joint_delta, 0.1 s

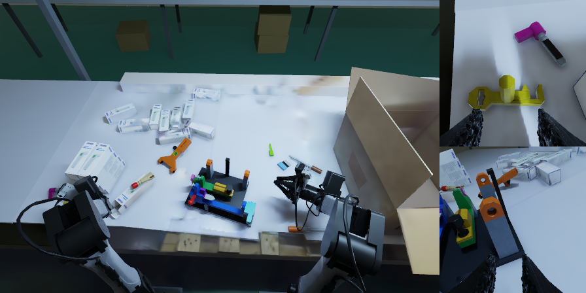R joints -22 104 49 5 -77 -35, 383 -206 127, 50 85 -18, 81 -53 -25, 22. L joints 38 109 47 27 -34 -22, 294 579 57, 18 85 -50, 98 -21 0, 44. Camera -53 -8 872, 62 3 -78, 4 -100 -1

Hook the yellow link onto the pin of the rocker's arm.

R500500500500500500499 L500502499497499498501
